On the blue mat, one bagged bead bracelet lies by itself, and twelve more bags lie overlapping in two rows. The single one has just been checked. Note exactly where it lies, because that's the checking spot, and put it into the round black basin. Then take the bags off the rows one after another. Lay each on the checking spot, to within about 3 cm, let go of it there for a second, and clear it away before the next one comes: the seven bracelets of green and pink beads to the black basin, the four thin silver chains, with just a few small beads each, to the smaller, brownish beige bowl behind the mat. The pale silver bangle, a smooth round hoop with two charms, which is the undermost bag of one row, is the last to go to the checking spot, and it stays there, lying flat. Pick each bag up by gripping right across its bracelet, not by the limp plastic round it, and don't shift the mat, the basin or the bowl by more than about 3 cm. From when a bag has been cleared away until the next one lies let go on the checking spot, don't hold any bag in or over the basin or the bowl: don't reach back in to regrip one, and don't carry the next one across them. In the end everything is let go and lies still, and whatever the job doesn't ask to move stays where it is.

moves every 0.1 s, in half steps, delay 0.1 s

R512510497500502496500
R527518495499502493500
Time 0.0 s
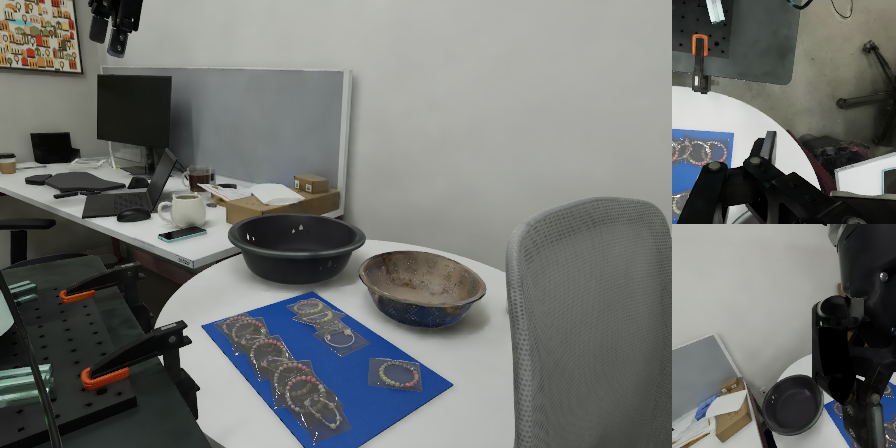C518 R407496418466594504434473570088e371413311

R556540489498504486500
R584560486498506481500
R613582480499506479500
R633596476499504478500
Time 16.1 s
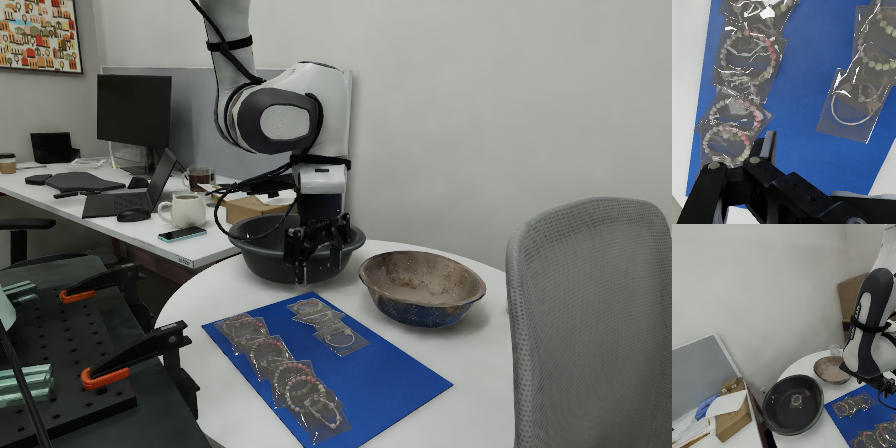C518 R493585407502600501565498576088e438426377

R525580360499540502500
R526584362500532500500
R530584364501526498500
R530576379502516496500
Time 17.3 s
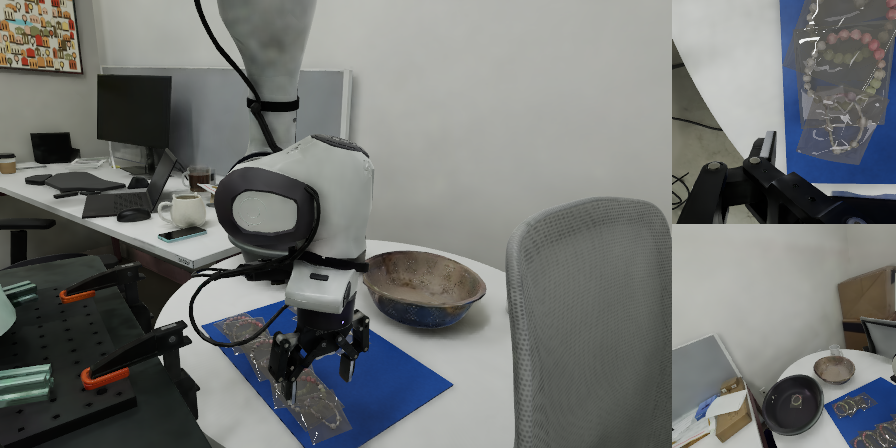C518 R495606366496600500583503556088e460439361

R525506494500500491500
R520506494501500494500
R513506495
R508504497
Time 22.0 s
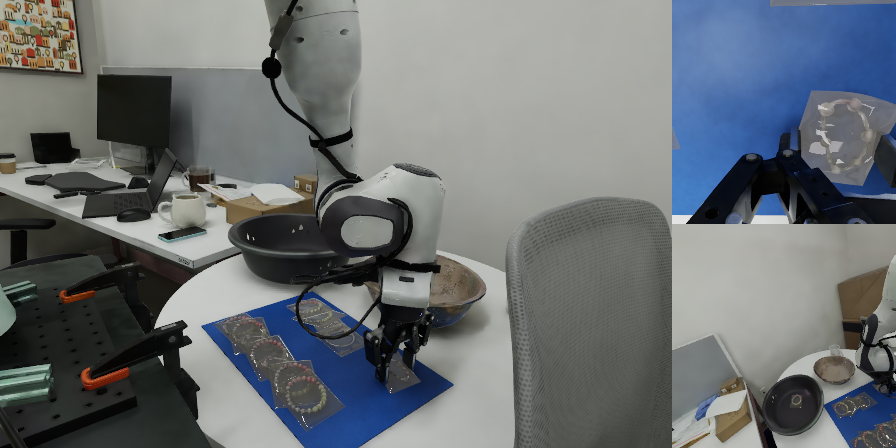C518 R527617392501600502581498558056e464459376

R501494498497504503532
R499494497497504503532
R496498498497504503532
R496504500497502503524
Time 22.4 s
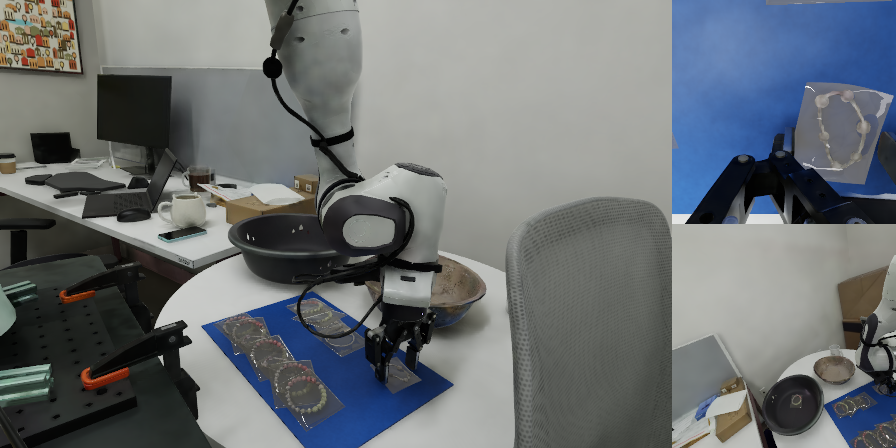C518 R527617392501600502582499557069e464459376

R495504502497500501514
R497504503
hold
hold
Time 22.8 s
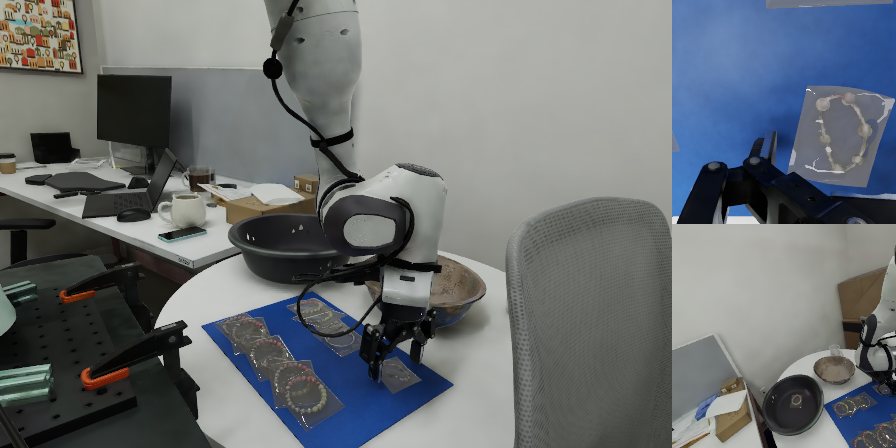C518 R527617392500600501582499557088e464459377

hold
hold
hold
hold
hold
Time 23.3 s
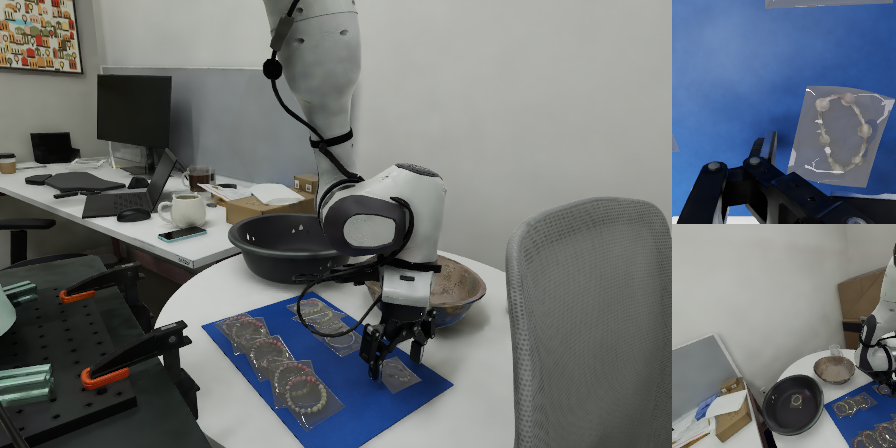C518 R527617392500600501582499557088e463460377

hold
hold
hold
R501500498500500500460
R500500500500500500460
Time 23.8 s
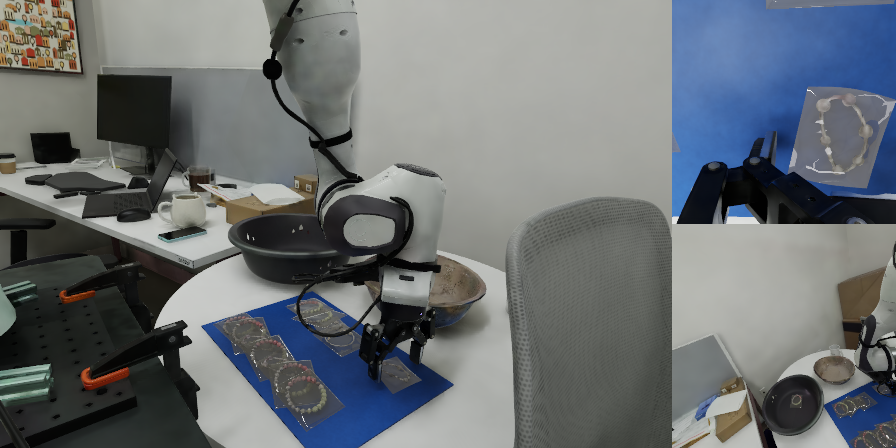C518 R527617392500600500582500557085e463460377

R500500500500500500460
R500500500500500500460
R500500500500500500460
R500500500500500500460
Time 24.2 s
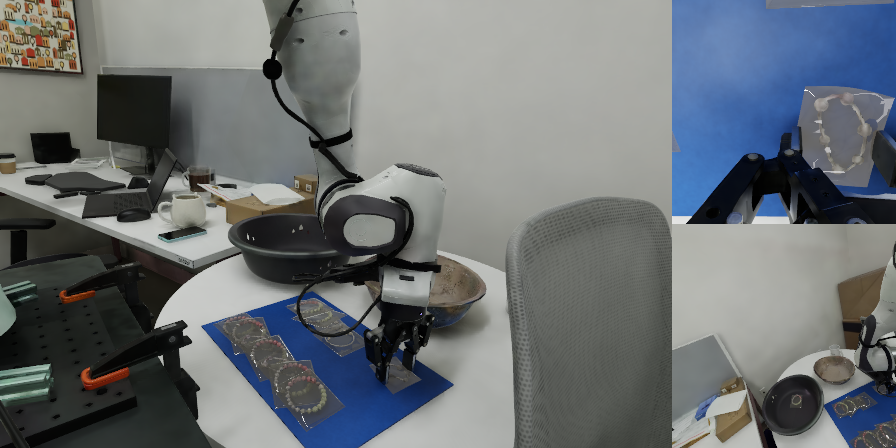C518 R527617392500600500582500557054e463460377

R500484500500500500460
R500466500500500500460
R502428510500498500490
R506390520499494497490
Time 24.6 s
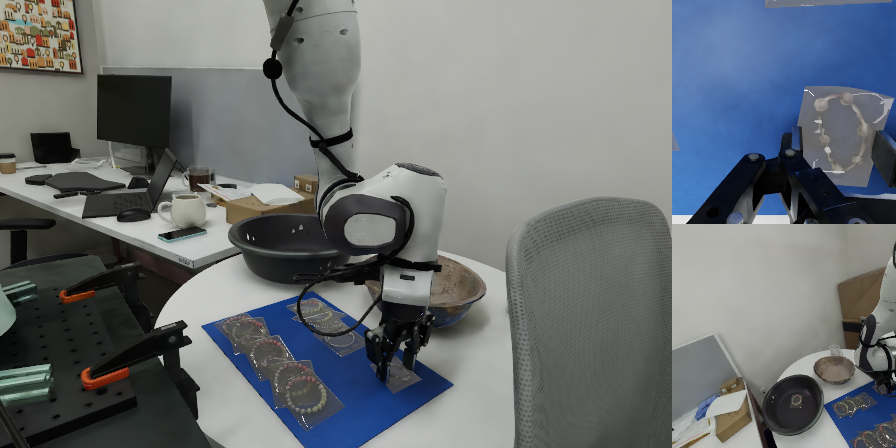C518 R528616392500600500582500557054e463458377

R510354544502484492490
R510330564503474488490
R510342593505464485490
R510360611504456482490
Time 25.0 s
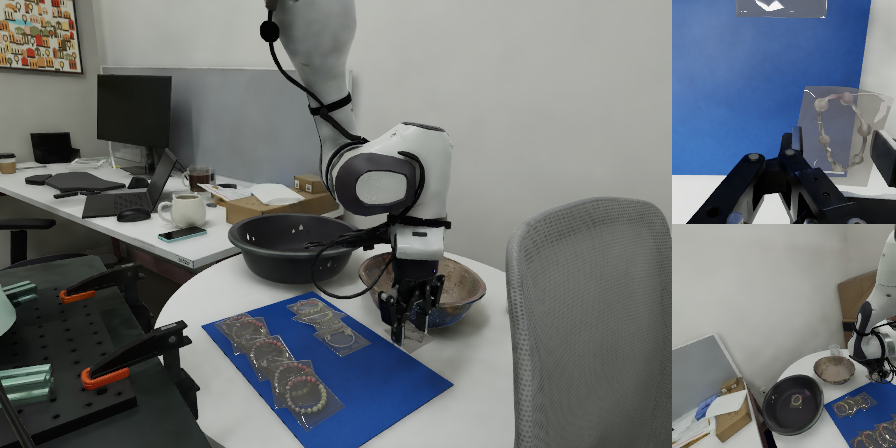C518 R533599401506600502578494563054e457450379

R513402629503450479490
R518436641504446478490
R529470650504442473490
R546490658505440469490
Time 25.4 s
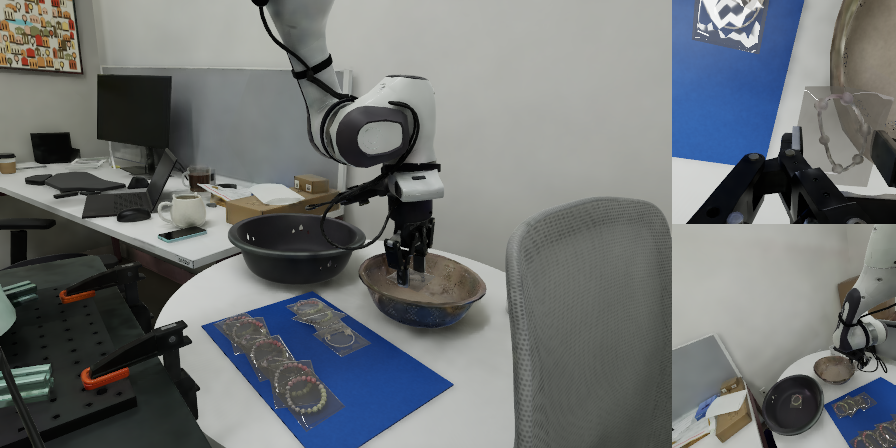C518 R536583424515599507558485580054e451444383

R558524659508440468490
R570552658508442468490
R576590635507446470490
R583616616507448470490
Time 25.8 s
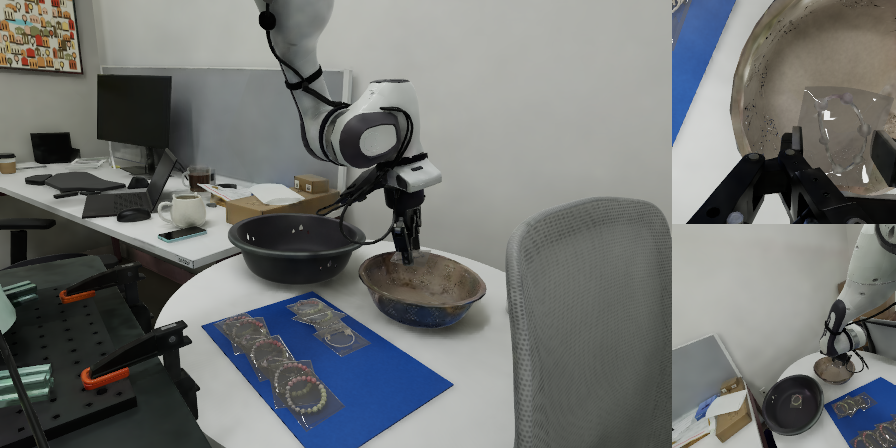C518 R542586447525596515532477592054e452454389

R579626587507456475490
R575624566510462478490
R569600545510476483490
R563576536509484486490
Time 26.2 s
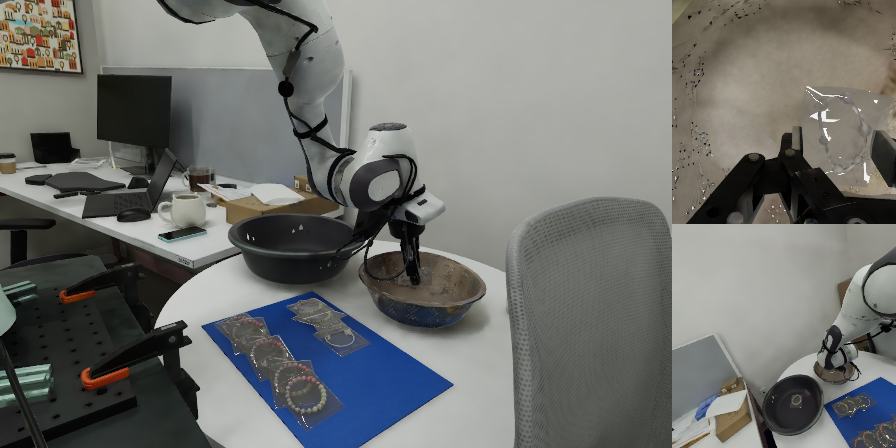C518 R547603456528594520514475596054e456472392

R553548529510490489490
R540528527508492493490
R529512522507494494490
R522502515504496495490
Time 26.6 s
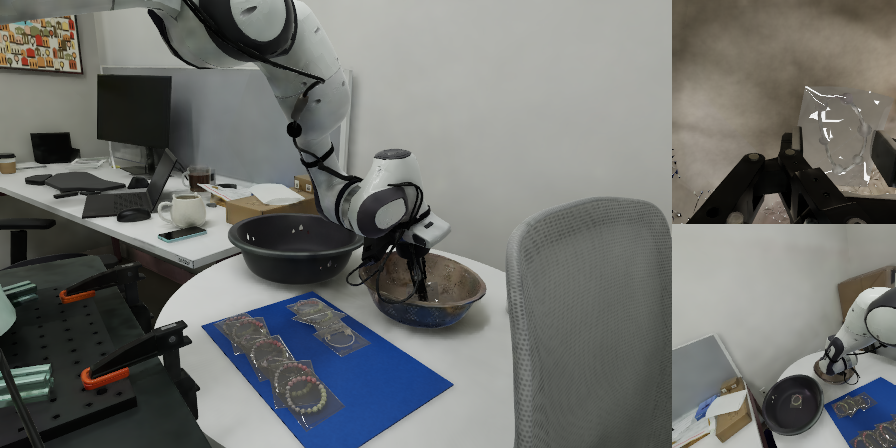C518 R553612459531592523509473596054e459485391

R516498508503496497490
R512498503
R510498502503496499534
R509498500503496499534
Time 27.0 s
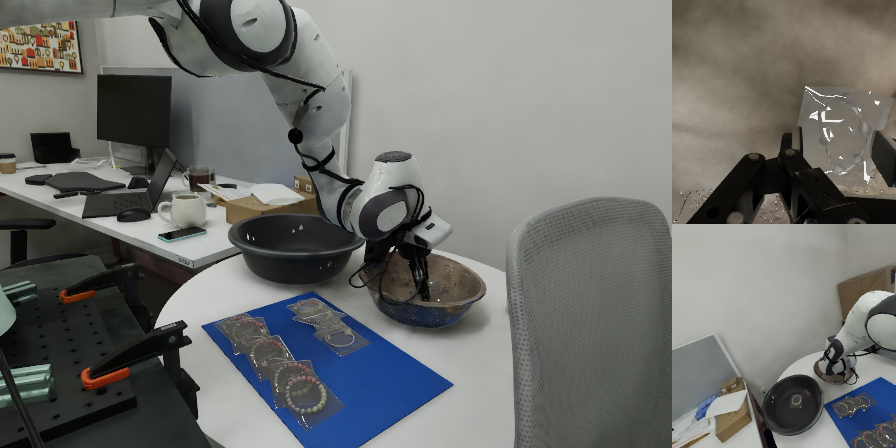C518 R554612461532592524509472596054e459488391

R507500499503496499534
R505500498503496499526
R503500499500498500516
R499500502500498500506
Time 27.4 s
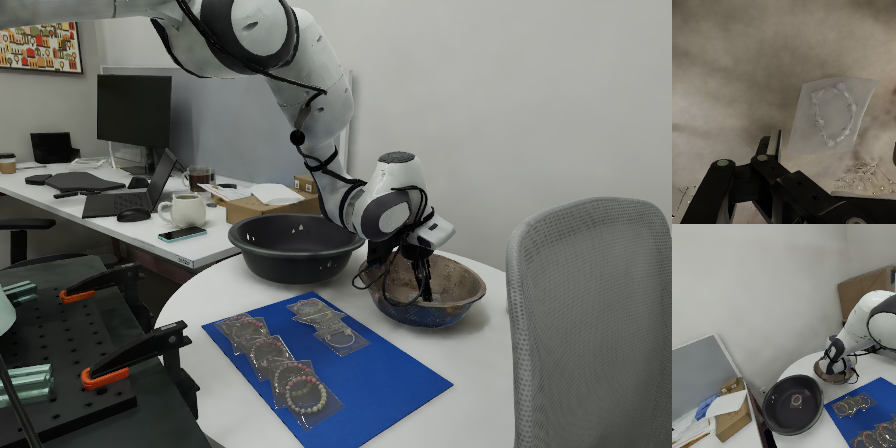C518 R555612460532591525508471596085e460488390

R498500504
R497500503
hold
hold
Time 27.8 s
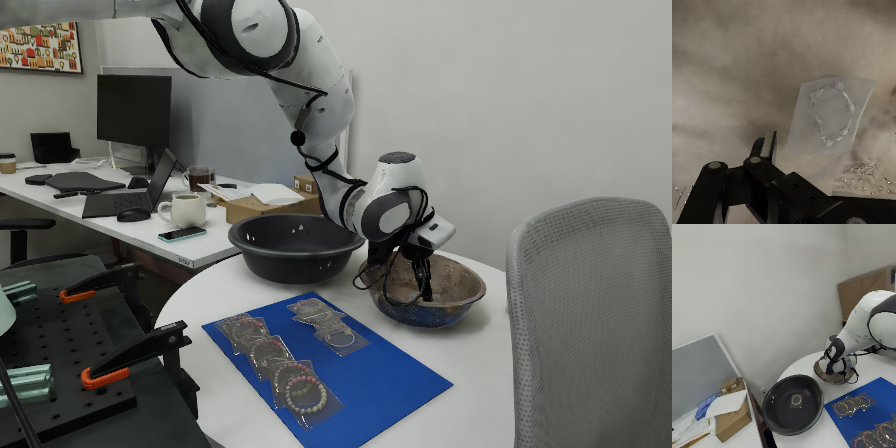C518 R555612461532591525507471595087e460487390

hold
R493486492
R484472486
R468436470500504500500
R451402453499506502500
R427370429497514507500
R407350406496522514500
